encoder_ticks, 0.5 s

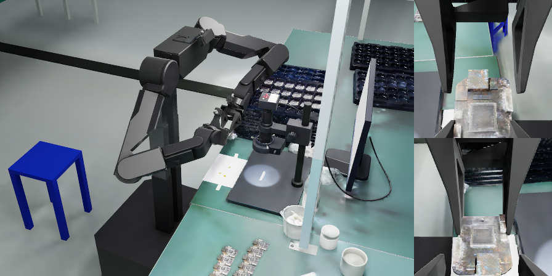R joints -2 43 24 -124 -54 49 45, 319 -80 210, 0 89 -46, 100 0 0, 51. L joints 60 -38 -108 129 49 9 -17, 320 -36 204, 0 -89 -46, -100 0 -1, 35. Torso joints 60. Base. Camera 968 -1564 1295, -36 74 -56, 90 43 0
2020,2543,2326,642,1430,2600,2558,51,2731,1612,824,3518,2610,2148,1858,35,60,0,0,2048

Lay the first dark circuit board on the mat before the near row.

2019,2536,2330,642,1435,2597,2561,49,2731,1612,824,3518,2610,2148,1858,0,60,0,0,2048
